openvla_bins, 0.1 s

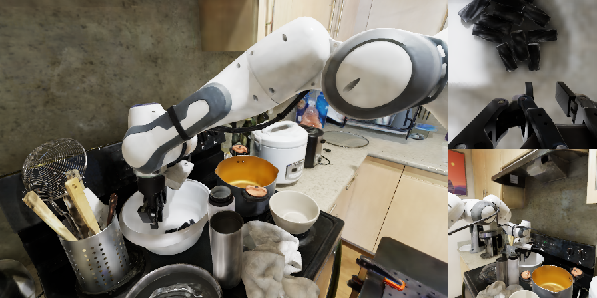R -201 217 648, 0 93 36, -12 36 -93, 28. Camera 542, -2 -91 -42

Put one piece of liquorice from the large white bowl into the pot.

128 131 129 128 128 128 91
